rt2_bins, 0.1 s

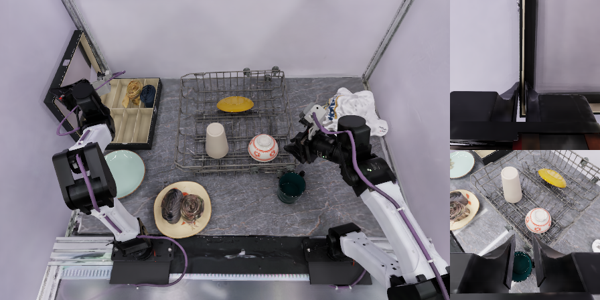R 248 -151 256, 60 70 -39, 75 -66 -1, 28. L 430 574 290, 64 76 0, 0 0 -100, 8. Camera -171 9 950, 50 4 -87, 1 -100 -4

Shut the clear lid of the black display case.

0 128 128 128 128 128 128 170 128 117 125 136 127 128 255
